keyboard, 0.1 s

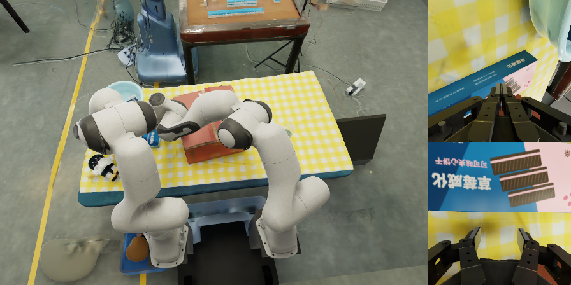R -282 1140 701, -9 98 15, -1 -15 99, 51. L -432 1115 698, 52 70 49, 2 -58 81, 1. Camera 1192, -1 88 48, 100 1 0

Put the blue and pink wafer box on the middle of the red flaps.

R> f2 L> f6 x1
